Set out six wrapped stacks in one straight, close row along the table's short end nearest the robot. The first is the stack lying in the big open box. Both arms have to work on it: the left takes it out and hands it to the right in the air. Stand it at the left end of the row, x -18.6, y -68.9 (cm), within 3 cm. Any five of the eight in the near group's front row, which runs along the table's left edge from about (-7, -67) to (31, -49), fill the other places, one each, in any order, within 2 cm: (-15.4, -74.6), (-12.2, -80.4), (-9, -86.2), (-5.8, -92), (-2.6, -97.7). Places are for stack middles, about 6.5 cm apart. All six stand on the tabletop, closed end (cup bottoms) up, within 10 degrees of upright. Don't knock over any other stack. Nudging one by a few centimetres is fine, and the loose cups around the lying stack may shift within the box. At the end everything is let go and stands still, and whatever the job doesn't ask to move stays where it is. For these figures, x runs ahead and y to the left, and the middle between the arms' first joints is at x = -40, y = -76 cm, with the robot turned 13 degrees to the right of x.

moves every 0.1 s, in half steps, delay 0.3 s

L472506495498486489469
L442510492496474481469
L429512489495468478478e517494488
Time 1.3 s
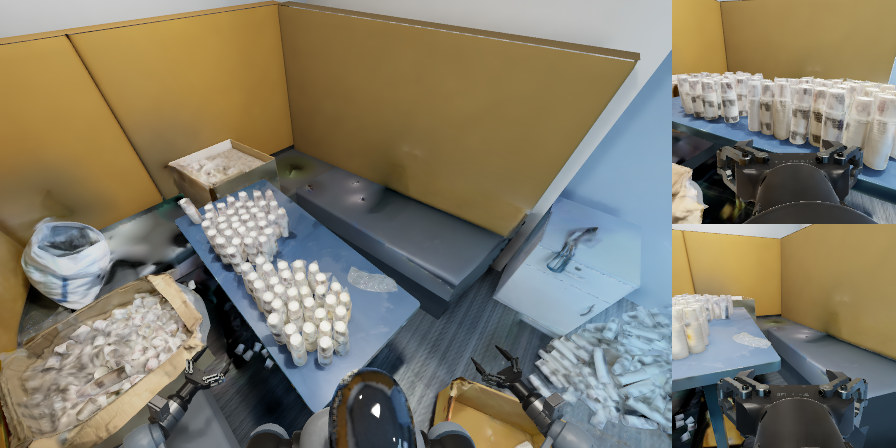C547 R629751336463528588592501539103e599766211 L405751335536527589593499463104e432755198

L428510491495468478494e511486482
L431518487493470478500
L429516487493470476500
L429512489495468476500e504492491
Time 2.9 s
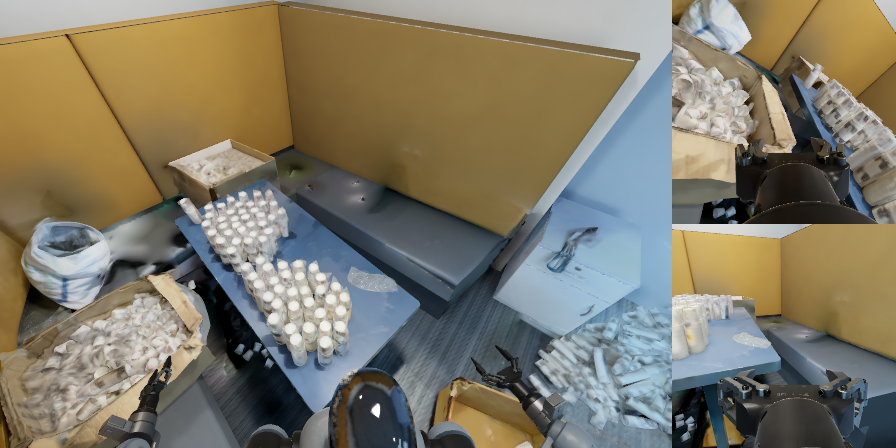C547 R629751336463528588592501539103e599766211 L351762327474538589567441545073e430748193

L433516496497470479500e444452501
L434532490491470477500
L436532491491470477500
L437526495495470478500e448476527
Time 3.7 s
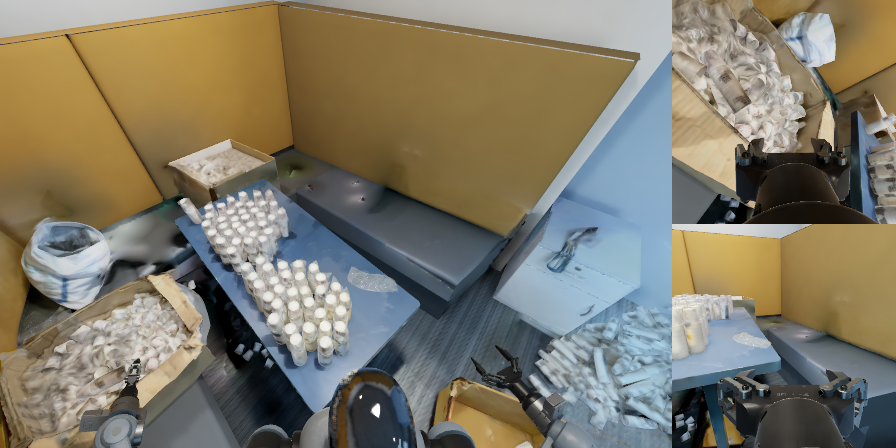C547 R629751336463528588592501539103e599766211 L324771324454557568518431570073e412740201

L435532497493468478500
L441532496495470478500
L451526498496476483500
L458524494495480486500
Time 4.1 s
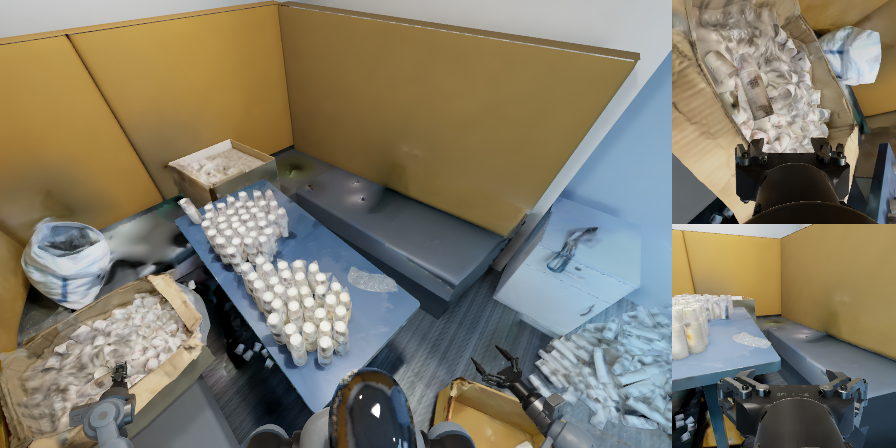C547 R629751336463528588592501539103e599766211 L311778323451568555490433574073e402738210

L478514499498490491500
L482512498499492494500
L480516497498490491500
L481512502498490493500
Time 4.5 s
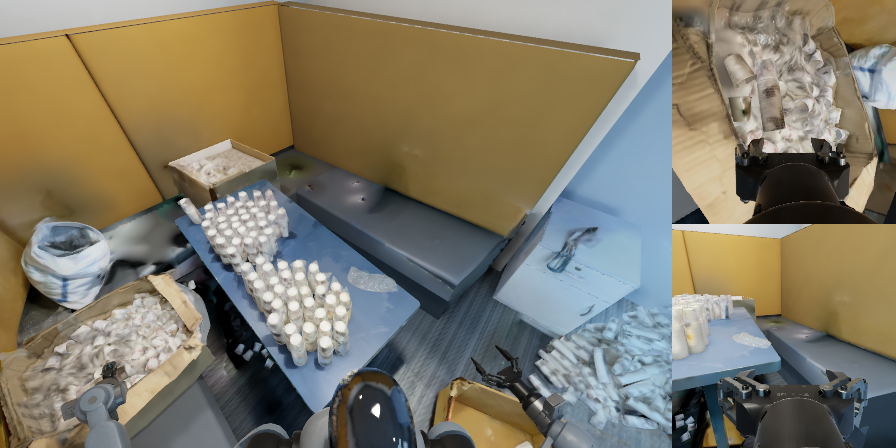C547 R629751336463528588592501539103e599766211 L302782323452575545471438573073e395736219

L484508500499492496500
L488510499499494494500
L488508499499494494500
L488506499499494496500
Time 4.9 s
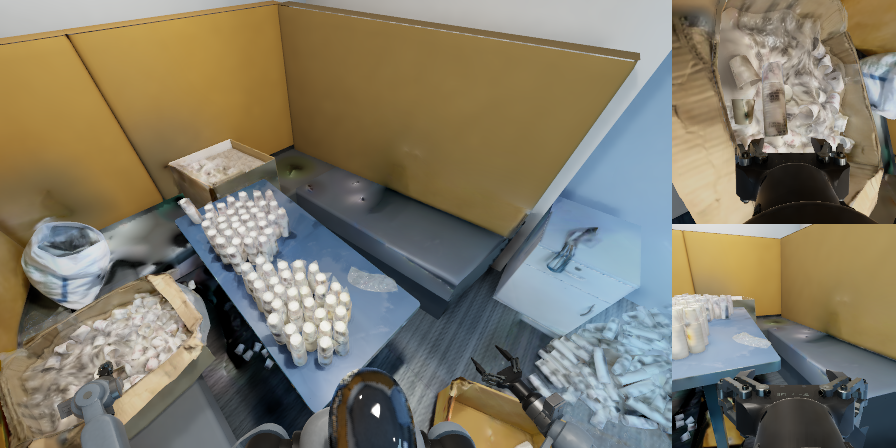C547 R629751336463528588592501539103e599766211 L299784323452578541464440571073e392735223

L490508500499494496500
L492506500499494496500
L494504499e499510512
Le502512509
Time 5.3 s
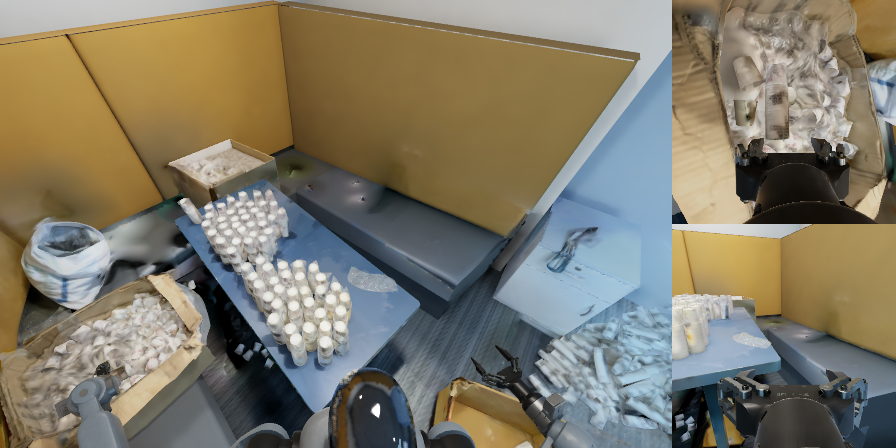C547 R629751336463528588592501539103e599766211 L297786323454580539459442570073e391734225

hold
hold
hold
hold
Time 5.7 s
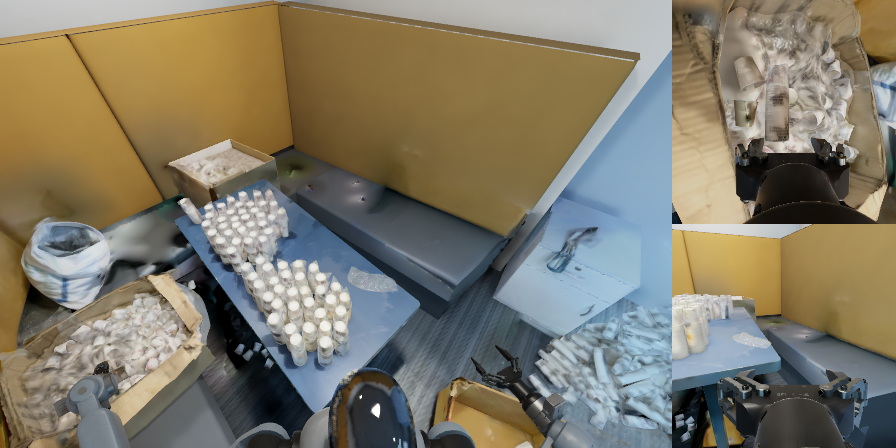C547 R629751336463528588592501539103e599766211 L296786323454580538456442569073e390735227

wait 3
L483520502490498498500
L467540502481496495500
L458542504478496497500
L455546499479494495500
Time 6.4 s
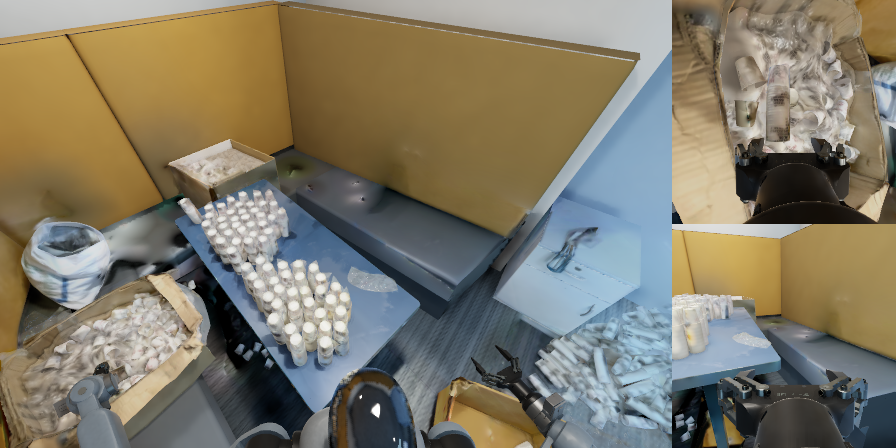C547 R629751336463528588592501539103e599766211 L295788323454581537456444570073e389734229

L455548497479494495500
L451544497478494497500e476472589
L456548496486494499500e493508581
L462550503496494499500
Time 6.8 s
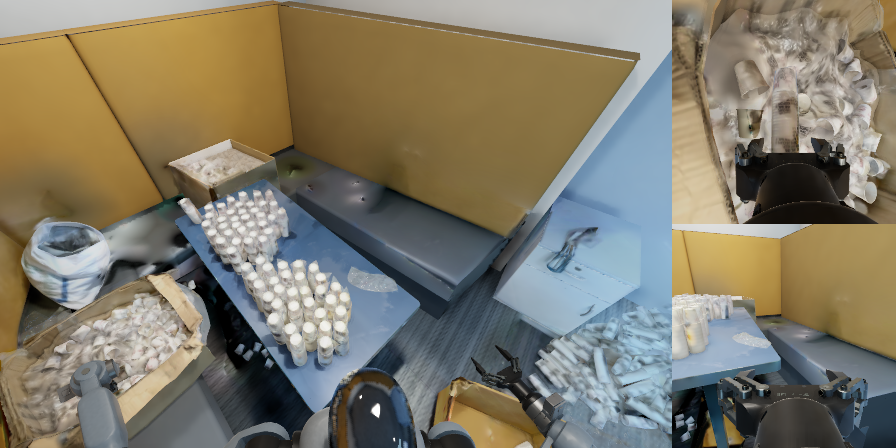C547 R629751336463528588592501539103e599766211 L288797325457587523453457577073e383726241

L469546507
L474546504
L481532504
L487524501
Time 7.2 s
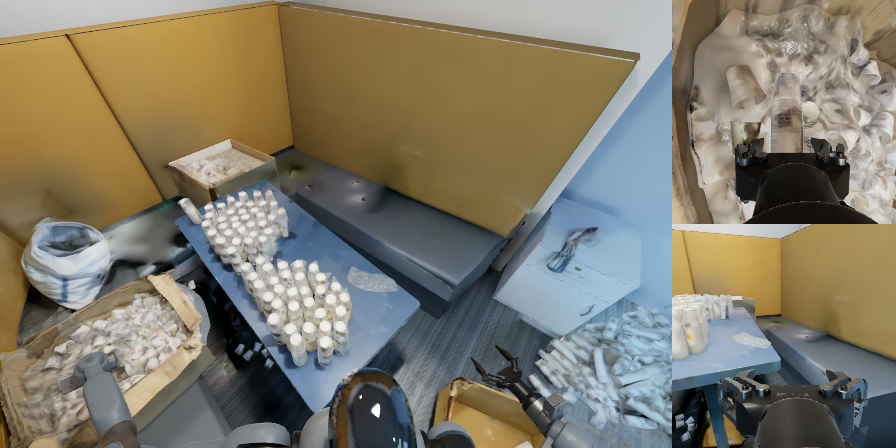C547 R629751336463528588592501539103e599766211 L280807325457589514451464579073e381725256

L491510502500500500461
L498504501500500500461
L500500500500500500473
L500500500500500500484
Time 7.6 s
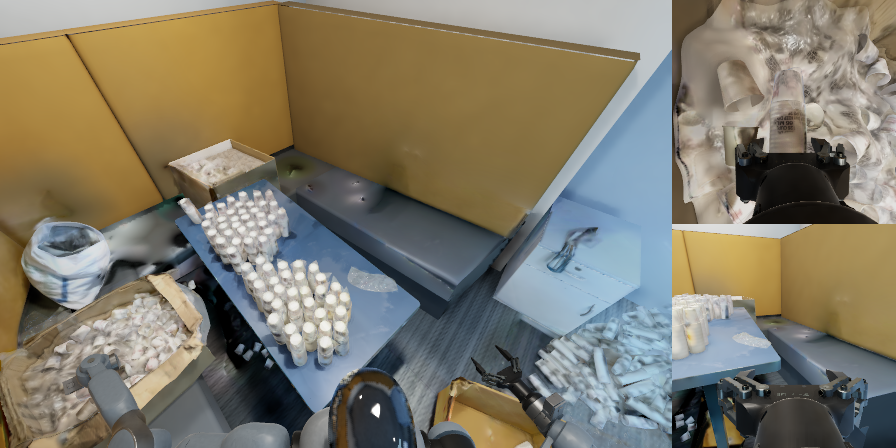C547 R629751336463528588592501539103e599766211 L277814326458590514450464579068e382729264

L500500498500500500484
L500500498500500500484
hold
hold
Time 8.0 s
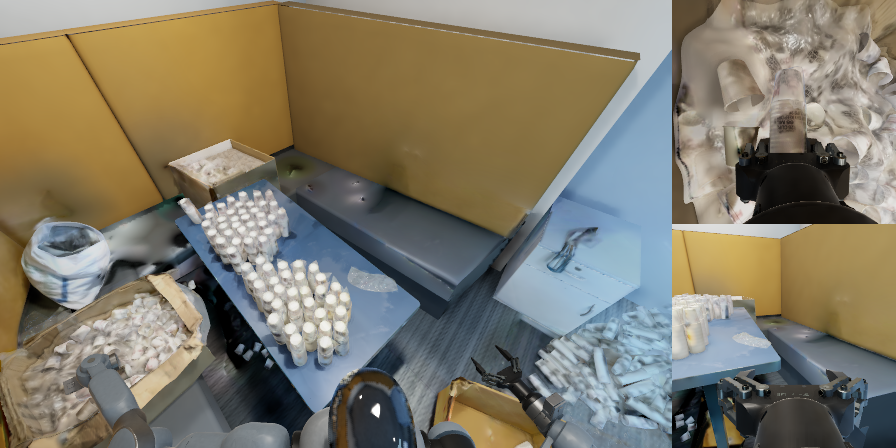C547 R629751336463528588592501539103e599766211 L277814326458590514450464579051e382729265

L502466499505500503490
L506434499509498504490
L503406503510502509490
L510402509512504509490
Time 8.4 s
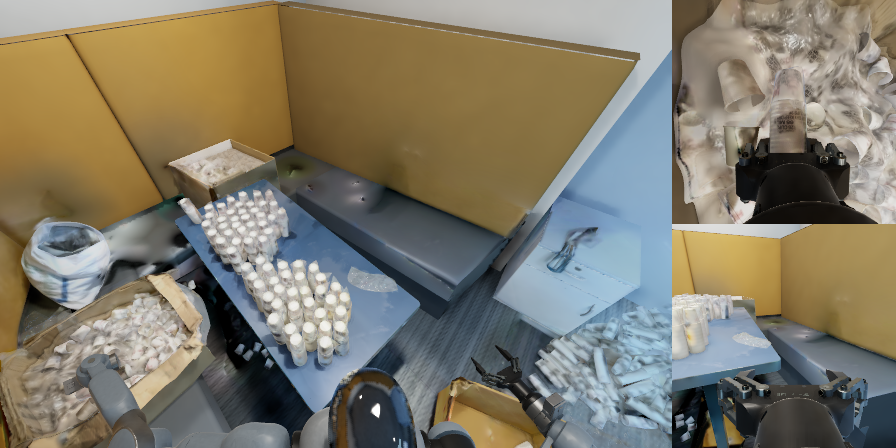C547 R629751336463528588592501539103e599766211 L278814325458590514450464578051e382728262

L509444504505504505490e507510463
L506480508e508526494
L506502510
L499494506
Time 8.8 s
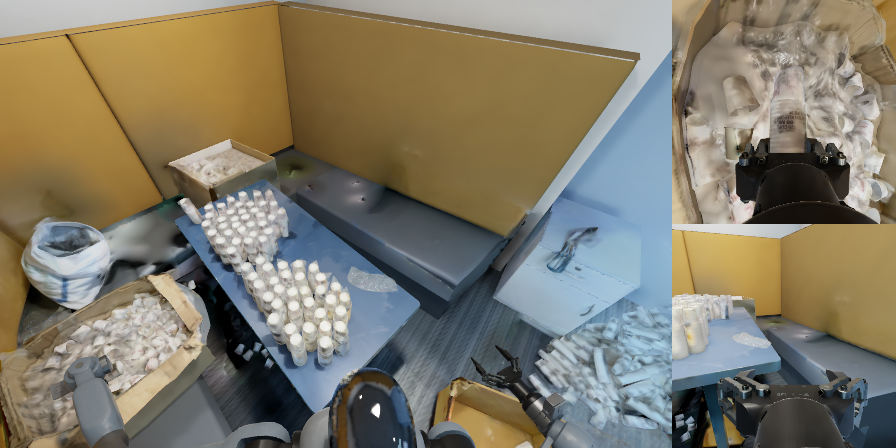C547 R629751336463528588592501539103e599766211 L278797324454586520451456576051e380721249

L499494504
L499494504
L499496504
hold
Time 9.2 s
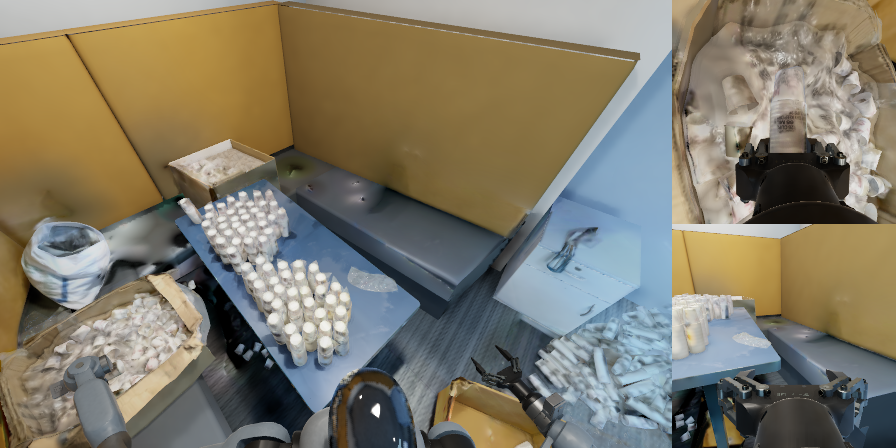C547 R629751336463528588592501539103e599766211 L279797325454586521451456576051e381724249

hold
hold
hold
L523480499504508507490
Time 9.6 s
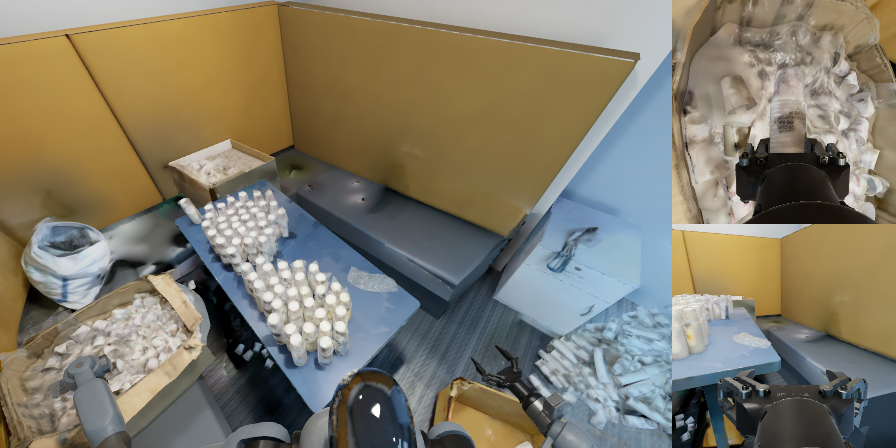C547 R629751336463528588592501539103e599766211 L279796325454586521452456575051e381725248

L546462497511514513490
Re513470470 L554462499512516511490
Re518460459 L556456505512518511490
R499508498 L558448508513520515490
L561452502513520515490
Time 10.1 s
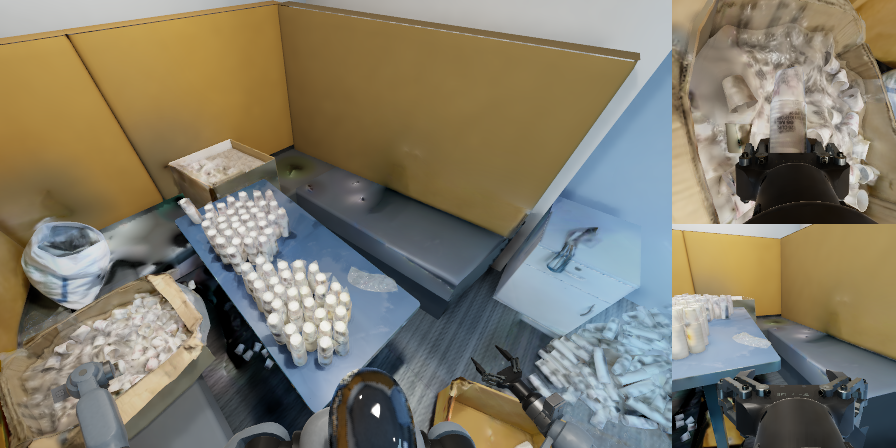C547 R629751337463528589592501538103e599766211 L284792324451583527459450576051e385729238

Re515466471 L561450502513520515490
Re519456463 L561448502515520516490
R500504498 L560450500515518514490
R482494500500492500500 L560450498513518513490
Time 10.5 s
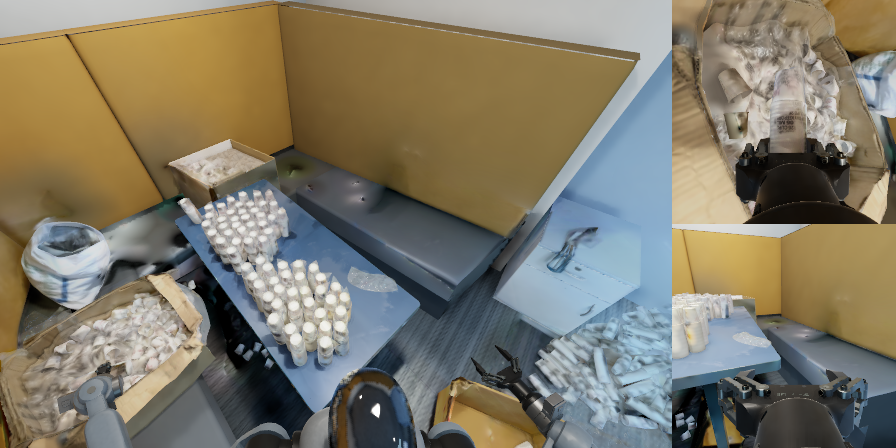C547 R629751337463528588592501539103e601762207 L295783324447575541474440576051e393737224

R463486499502486500500 L560446500513520515490
R455484499501484502500e528460478 L558448498513520515490
R451484500501482502500e535452475 L559452496513518515490
R449488498500480500500 L561452496513518515490
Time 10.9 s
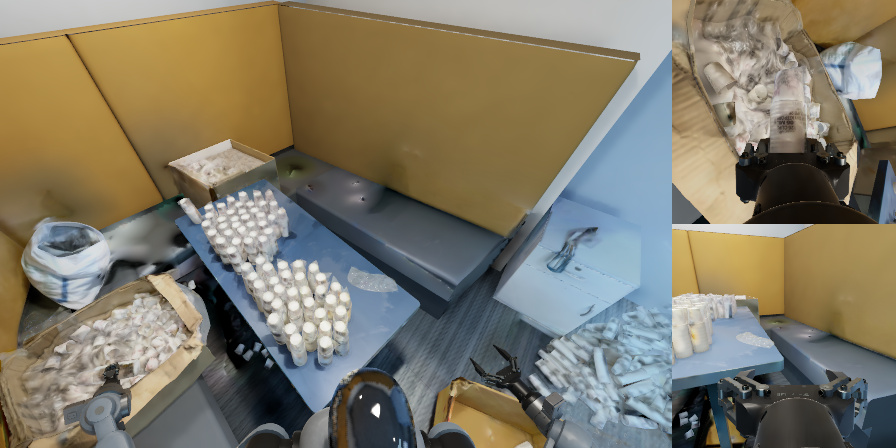C547 R627751336460529587591501542103e604757204 L307773324447564555491431572051e403743213

R455490499500484500500 L552460498509516513490
R449484500501482502500 L552462498511514513490
R436480499501476502500e541458491 L559462496513516515490
R432478500501474502500e549450493 L565468493513518515490
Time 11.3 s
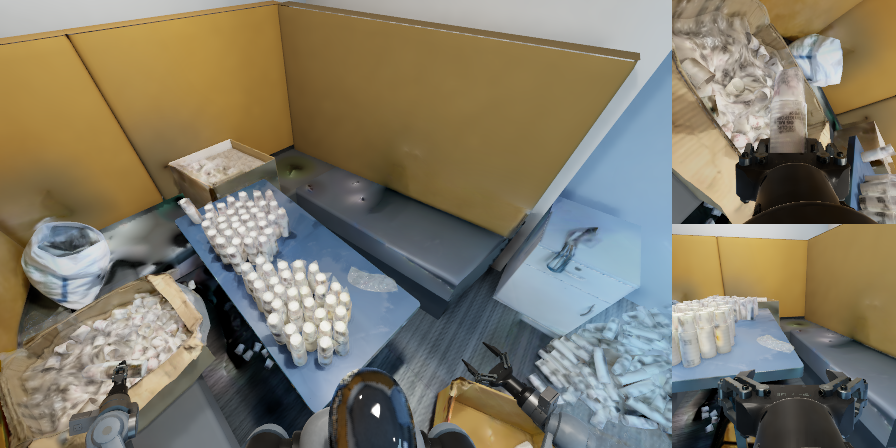C547 R617748336449528581585501553103e609752202 L319764324449553568508425565051e414746204

R430484500501474502500 L567466496513520515490e547478450
R428482499501474504500 L569474496513520513490e546466447
R430478500501476504500 L569482494511518515490
R430478500501476502500e549456512 L573490495511518515490
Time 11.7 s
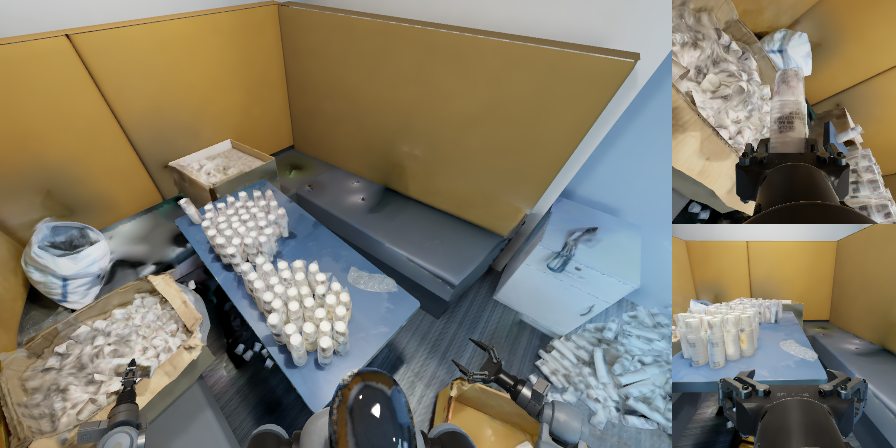C547 R604744335435527572574501567103e615747203 L331757324454541579525420555051e424748197

R429480497501474502500e552450513 L574490499511518513490e544470461
R429486495501474504500 L573496497511518513490e537454457
R429482495501474504500 L573502495511518515490
R429480495501474504500e550462531 L573506495511518513490
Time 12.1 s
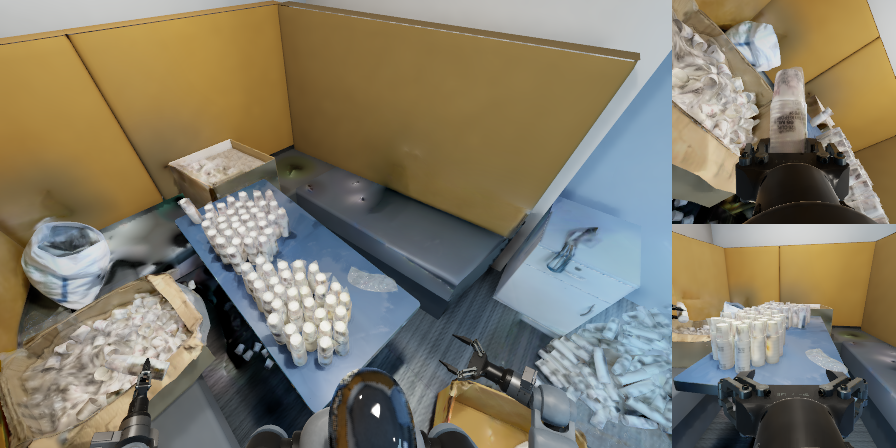C547 R590740335423525559561500579103e623744207 L346752323461528588541419543051e434745189

R427480495501474504500e552456533 L572502499512518511490e527466474
R430486493499476504500 L572502499512516511490e519456474
R428482493501476506500 L573508495509516513490
R427480495501474506500 L573504497511518513490
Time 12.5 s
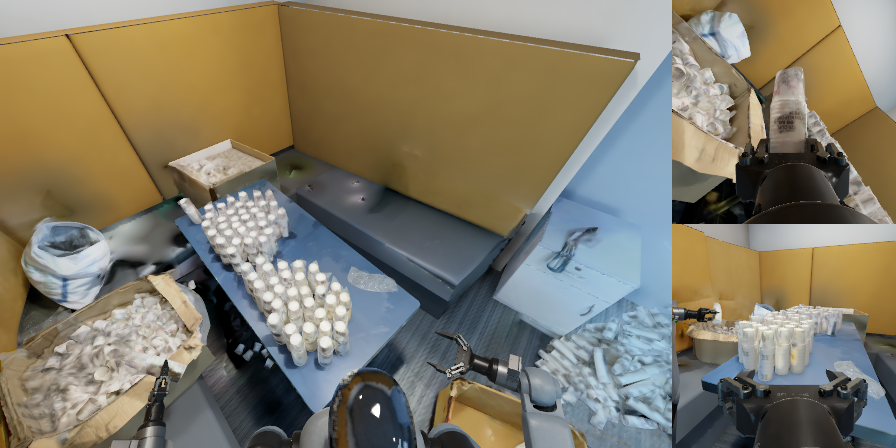C547 R577736333413524543544500590103e632738214 L361751323472515595554421529051e443740184

R428482493499474506500e552452558 L569502496513518513490
R430484493499476504500e549446559 L567504496511516513490e509478488
R428486491500478502500 L567504496511514513490e501472488
R428484491499482496466 L573506497511518513490
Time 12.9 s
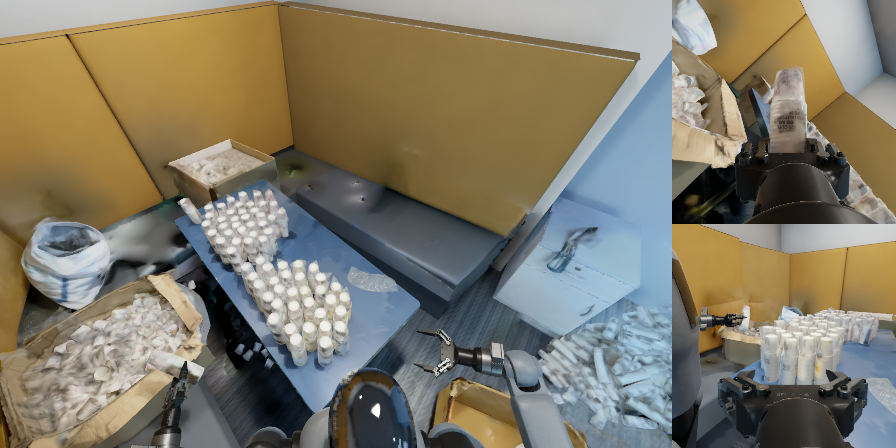C547 R563733332406523526526500596103e641733224 L377751323484505599565426514051e447735180

R429484489500484490467 L572504499511518513490
R427484487501486488475 L565504495511516513490
R425486486499486487492 L567502496514516512490e487482495
R424486484499484487500 L567502496514516512490e479476495
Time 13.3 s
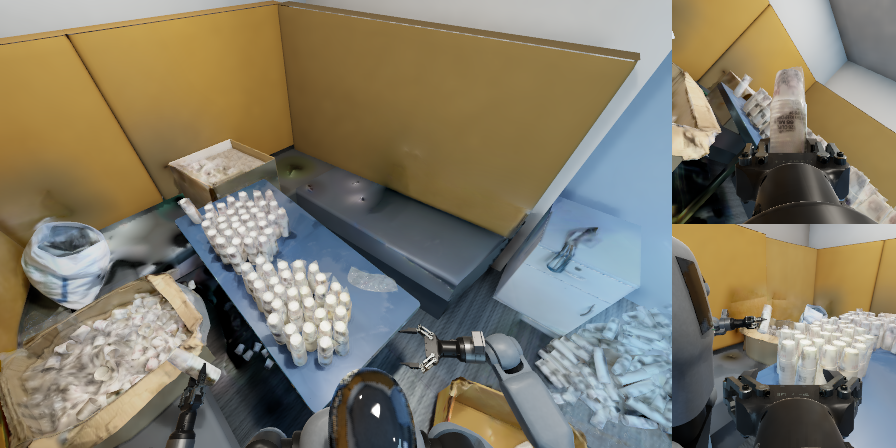C547 R549730330405527512511498599087e650723237 L392752323498495600574432498051e448732179

R426488484499486487500 L571508495509518513490
R428490485497486487500 L569506494511518513490
R426490482497486487500 L567502496513516513490
R426492482499486487500 L567502496511516513490e477490501
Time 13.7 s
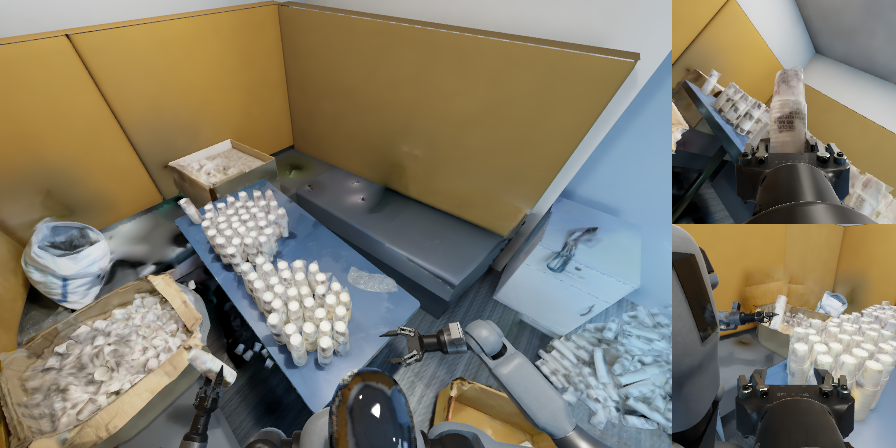C547 R535727327408539502500495600070e655708252 L407752322511486598579441482051e447731178

R427492480499486487500 L567500494511516513490e471484501
R428492483497488487500 L572504493511518515490
R426492482497488487500 L572502493511518513490
R428494483497488487500 L570500492513518513490
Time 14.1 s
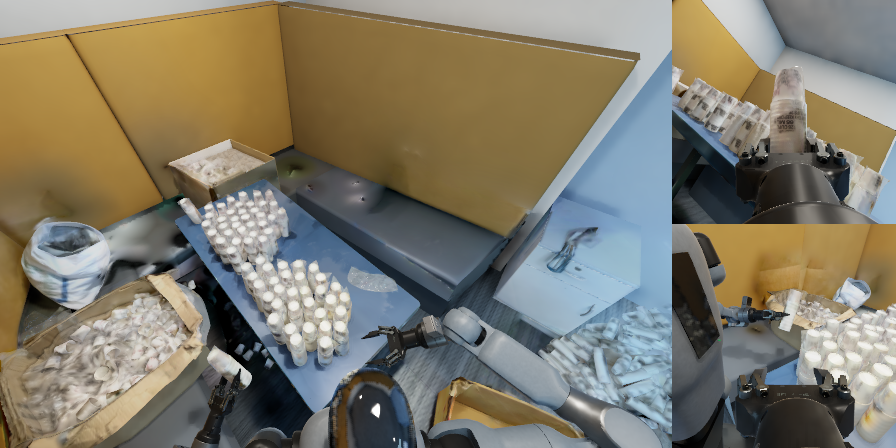C547 R523726325413549494490494599070e655689267 L420752321524479595581450469051e445731179

R428496485497488487500 L570498492513518513490e478502507
R427496487497488487500 L568500492513516513490e473498508
R427494487497488487500 L571500488511518513490
R425492488497490487500 L571498488511518513490
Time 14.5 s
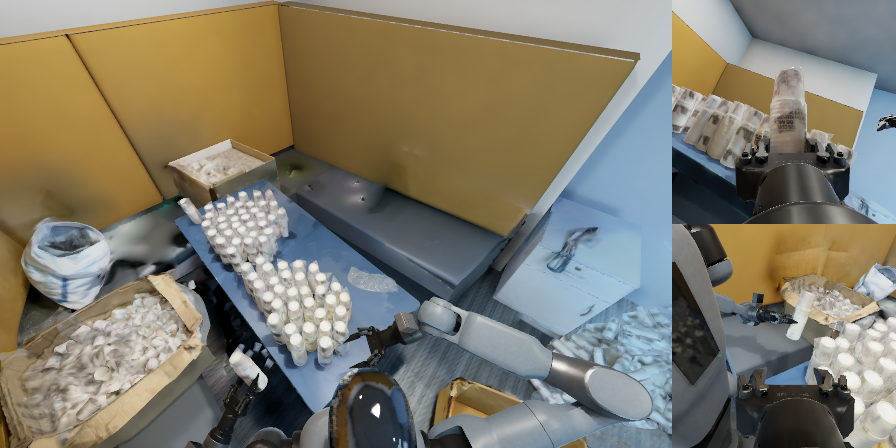C547 R508723320422560485477494597070e644665286 L437753319541475588580464452051e442732180

R423494488497490487500 L570496490513518513490
R423494488497488487500 L572496491514518512490
R423494486497488487500 L573494489513518513490e481510512
R448496494495496495500 L564494489513516513490e481506510
